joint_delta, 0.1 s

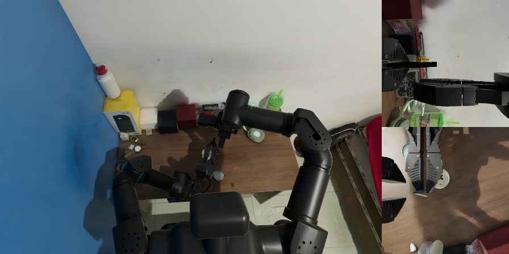R joints -115 -28 105 -96 -91 80 19, 446 -111 165, 0 1 -100, 94 -35 0, 25. L joints -76 22 -132 -106 55 -37 82, 452 -70 124, 93 -36 -5, -36 -93 -1, 10. Camera 8 60 1146, 48 -2 -88, -7 -100 -1

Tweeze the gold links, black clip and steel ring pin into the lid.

R497515510514495495497499 L516510520495495513494495
